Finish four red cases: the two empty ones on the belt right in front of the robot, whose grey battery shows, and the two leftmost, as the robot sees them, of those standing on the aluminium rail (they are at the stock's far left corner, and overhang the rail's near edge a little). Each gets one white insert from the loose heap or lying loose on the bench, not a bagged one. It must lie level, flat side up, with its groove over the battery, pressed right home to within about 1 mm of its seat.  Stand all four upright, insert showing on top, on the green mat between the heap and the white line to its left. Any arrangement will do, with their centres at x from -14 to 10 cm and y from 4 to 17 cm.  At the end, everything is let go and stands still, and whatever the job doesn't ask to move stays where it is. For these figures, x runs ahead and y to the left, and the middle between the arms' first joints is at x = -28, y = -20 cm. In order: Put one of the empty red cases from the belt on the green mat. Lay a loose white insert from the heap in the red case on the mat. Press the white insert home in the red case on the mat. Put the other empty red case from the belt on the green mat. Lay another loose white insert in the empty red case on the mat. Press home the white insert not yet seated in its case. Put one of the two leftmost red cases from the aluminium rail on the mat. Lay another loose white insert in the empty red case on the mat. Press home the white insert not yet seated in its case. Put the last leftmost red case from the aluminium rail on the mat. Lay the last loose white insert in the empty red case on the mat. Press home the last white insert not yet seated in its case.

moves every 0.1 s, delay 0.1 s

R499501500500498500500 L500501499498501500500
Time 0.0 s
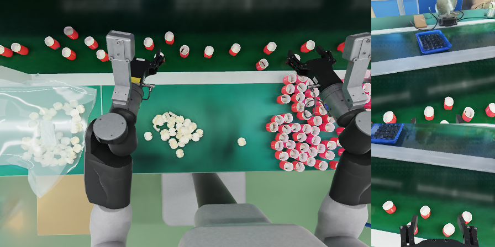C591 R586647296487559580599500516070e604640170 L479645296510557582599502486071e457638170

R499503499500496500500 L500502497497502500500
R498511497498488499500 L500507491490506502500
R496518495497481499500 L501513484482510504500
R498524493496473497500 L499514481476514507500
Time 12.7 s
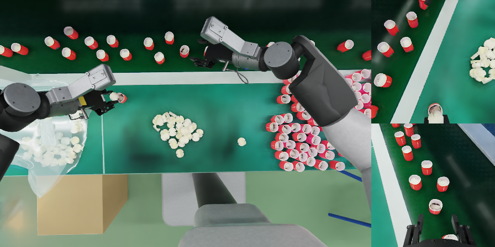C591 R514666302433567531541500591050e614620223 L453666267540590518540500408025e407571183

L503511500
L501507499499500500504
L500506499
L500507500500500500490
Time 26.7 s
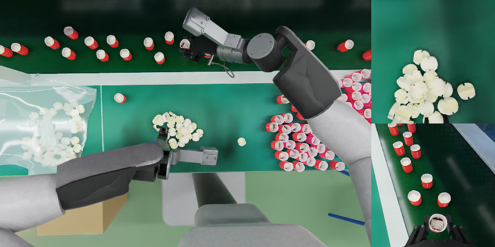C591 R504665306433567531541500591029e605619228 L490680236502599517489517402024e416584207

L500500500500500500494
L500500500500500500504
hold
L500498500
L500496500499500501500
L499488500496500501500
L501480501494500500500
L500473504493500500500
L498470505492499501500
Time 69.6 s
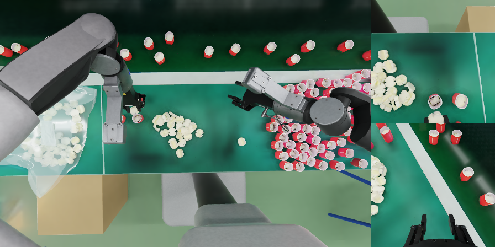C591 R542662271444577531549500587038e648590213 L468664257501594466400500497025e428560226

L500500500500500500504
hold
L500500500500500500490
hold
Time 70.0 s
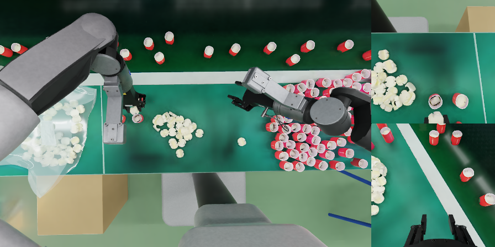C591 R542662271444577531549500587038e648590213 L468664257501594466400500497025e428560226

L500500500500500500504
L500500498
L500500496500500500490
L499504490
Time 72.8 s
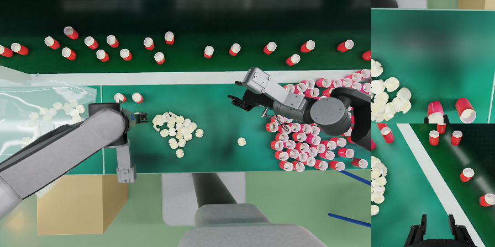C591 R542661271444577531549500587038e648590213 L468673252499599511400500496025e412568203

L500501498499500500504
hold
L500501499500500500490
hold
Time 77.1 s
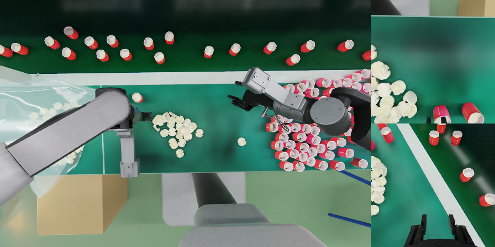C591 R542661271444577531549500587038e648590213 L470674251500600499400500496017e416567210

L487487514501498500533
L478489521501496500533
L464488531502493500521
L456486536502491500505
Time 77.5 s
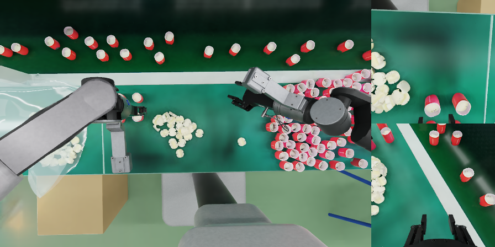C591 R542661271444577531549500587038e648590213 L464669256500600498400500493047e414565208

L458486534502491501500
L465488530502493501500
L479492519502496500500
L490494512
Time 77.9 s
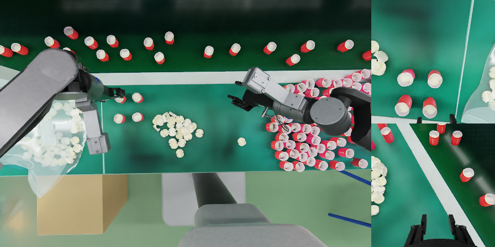C591 R542661271444577531549500587038e648590213 L450666267500600499401500483049e414564206

L497496506
L498497505
L500498503
L500498503
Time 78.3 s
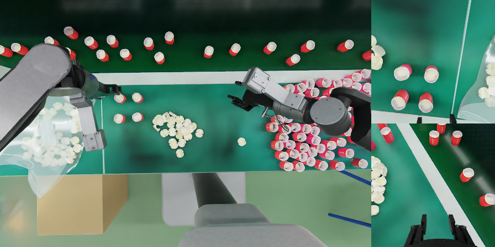C591 R542661271444577531549500587038e648590213 L448665268500600500402500482049e414564206

L500498503
L500497503
L500498503
hold
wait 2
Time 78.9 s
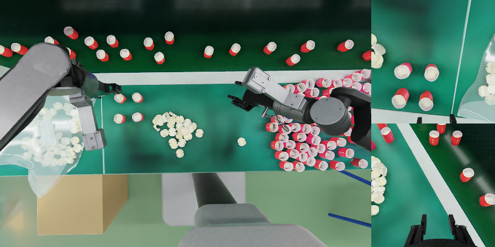C591 R542661271444577531549500587038e648590213 L448665269500600500402500482049e414564206

hold
hold
hold
hold
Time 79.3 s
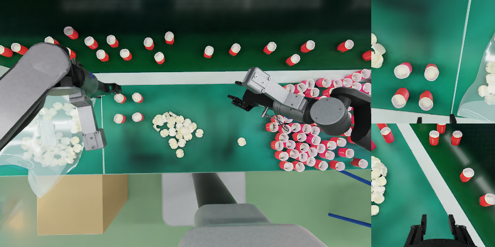C591 R542661271444577531549500587038e648590213 L448664269500600500402500482049e414564206

hold
hold
hold
hold
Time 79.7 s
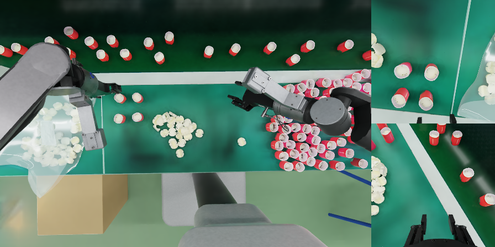C591 R542661271444577531549500587038e648590213 L448664269500600500402500482049e414564206

hold
hold
hold
hold
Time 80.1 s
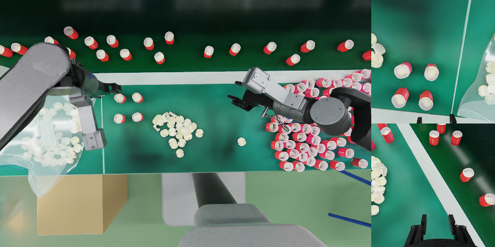C591 R542661271444577531549500587038e648590213 L448664269500600500402500482049e414564206

done
